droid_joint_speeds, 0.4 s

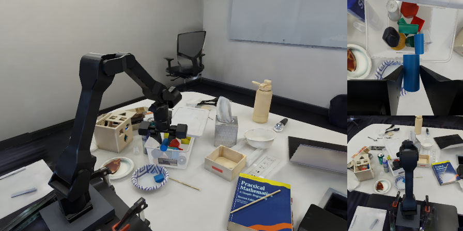R joints 10 118 72 -31 -6 -23, 399 88 156, 19 15 -97, 56 -83 -1, 25. Camera -104 -474 646, 63 64 -44, 70 -72 -3

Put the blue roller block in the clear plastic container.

[0.28, 0.25, 0.22, 0.24, 0.05, 0.41, 0.84]
